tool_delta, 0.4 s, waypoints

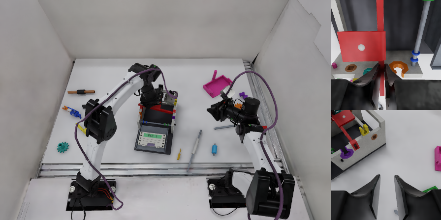R 207 767 487, -67 28 68, 71 1 70, 22. L -80 826 532, 25 97 -4, -14 0 -99, 8. Camera 946, 0 85 53, 100 0 0

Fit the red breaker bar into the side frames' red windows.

R500500500500500500501 L503500501500501500492
